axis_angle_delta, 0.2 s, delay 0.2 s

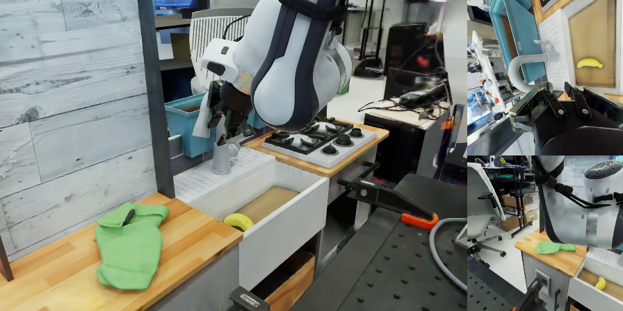R 713 -223 143, 59 -15 -80, -77 19 -60, 40. Camera 194 333 437, 59 -69 -42, -76 -65 0

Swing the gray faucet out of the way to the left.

position: 0.2 0.1 -0.4; rotation: -0.31 -0.10 0.95 0.3; gripper: 4.0
